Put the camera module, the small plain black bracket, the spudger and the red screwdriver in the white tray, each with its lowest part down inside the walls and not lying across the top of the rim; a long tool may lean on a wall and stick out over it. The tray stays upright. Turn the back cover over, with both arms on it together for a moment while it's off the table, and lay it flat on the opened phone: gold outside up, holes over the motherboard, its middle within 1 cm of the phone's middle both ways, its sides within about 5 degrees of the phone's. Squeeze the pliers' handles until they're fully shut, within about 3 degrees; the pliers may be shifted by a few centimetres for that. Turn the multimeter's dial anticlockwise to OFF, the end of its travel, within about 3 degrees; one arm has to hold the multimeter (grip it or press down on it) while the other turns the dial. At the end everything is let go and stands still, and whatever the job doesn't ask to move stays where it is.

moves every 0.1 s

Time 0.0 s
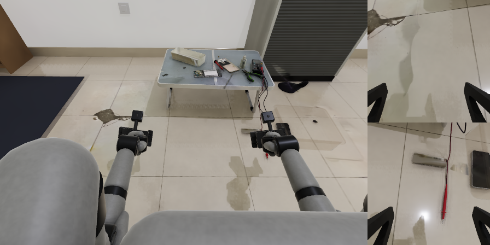C547 R589664384514568572598479500089e577609268 L448663386487566574598519500089e456610269

R499489499498495500500 L503489496497506501460
R500481495494490499500 L508478493495511501460
R501465494491482498500 L510461489493518502460
R501456494490478498500 L514453486490523503479
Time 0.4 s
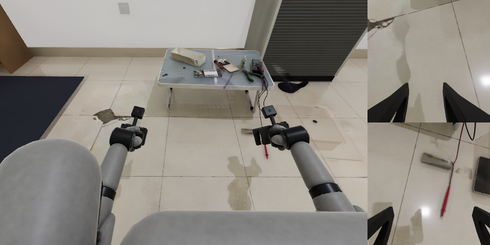C547 R587654382502574568596480519089e586604267 L451655381499573568596519481037e447607267

R503448494489475498500 L515446484489526504495
R504446493488474497500 L513442485489527504500
R504446493488474497500 L513442484489527504500
R504445493488474497500 L513442483489527505500
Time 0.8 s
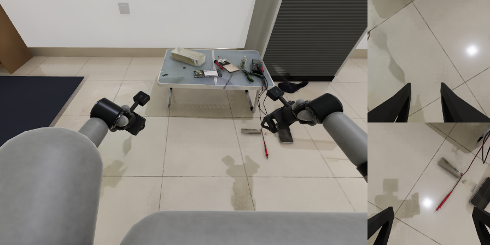C547 R586633380480583552582485555089e605585271 L458634374519584551581516444034e427590271

R504444492488475497500 L513441482489527505500
R504443493489475497500 L512440483488527504500
R505448495490478497500 L509445486490524504500
R508454496491480497500 L509449489492522504500
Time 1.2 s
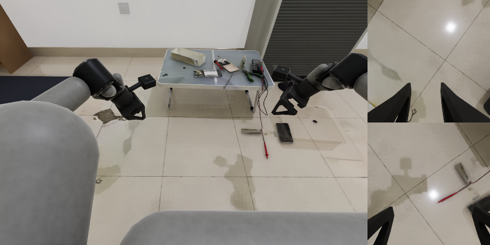C547 R585612377467590529557494582089e614562277 L464613366530592526555506417034e416564277

R507464497493485497500 L508460491494517503500
R506472497495489498500 L507468493496513502500
R504482497496492499500 L501478498498508502500
R505489497496495498500 L502485497498507501500
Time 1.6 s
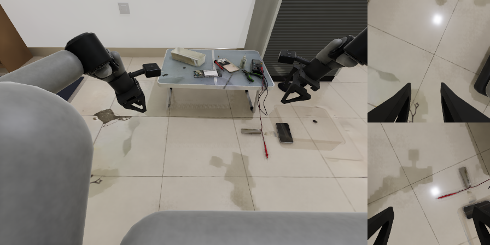C547 R585601376464591519543498590089e614553279 L467603363532593515541501409034e415552279

R504496497497497498500 L501491499499504501500
R502499498 L501494500499503501500
R503499499 L500496501
R504502498 L501497501
